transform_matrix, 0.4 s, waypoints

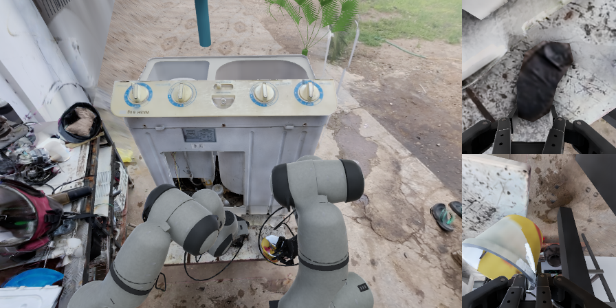R 258 -246 105, -4 64 -76, -99 -12 -6, 13. L 367 -54 17, 8 -6 -100, -62 -79 0, 50. Camera -99 -43 1236, 67 -4 -74, -8 -100 -2
right matrix: 0.130 -0.991 -0.036 0.258 -0.756 -0.123 0.643 -0.246 -0.642 -0.056 -0.765 0.105; gripper: 0.013
left matrix: 0.784 -0.616 0.078 0.367 -0.613 -0.788 -0.057 -0.054 0.096 -0.003 -0.995 0.017; gripper: 0.050

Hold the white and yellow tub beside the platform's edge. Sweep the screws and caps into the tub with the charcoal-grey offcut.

right matrix: 0.242 -0.964 0.108 0.301 -0.773 -0.124 0.622 -0.252 -0.586 -0.234 -0.776 0.088; gripper: 0.000
left matrix: 0.784 -0.616 0.078 0.368 -0.614 -0.788 -0.057 -0.054 0.096 -0.003 -0.995 0.016; gripper: 0.011
